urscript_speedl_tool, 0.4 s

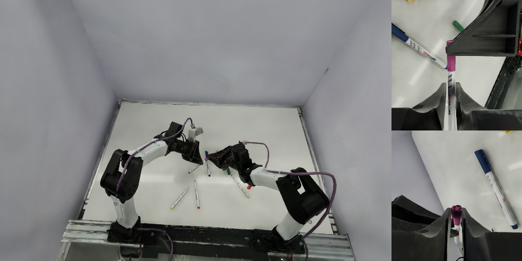R 69 889 457, -54 53 66, 34 85 -40, 13. L 16 884 431, 82 57 2, 48 -66 -58, 9. Camera 978, -1 82 57, 100 1 0

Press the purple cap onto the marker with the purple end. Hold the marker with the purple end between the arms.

speedl(in_tool([0.020, 0.005, -0.001, -0.01, 0.10, 0.01]), a=5) # right
rq_move(145) # right
speedl(in_tool([-0.022, 0.000, -0.003, 0.00, -0.07, -0.08]), a=5) # left
rq_move(255) # left
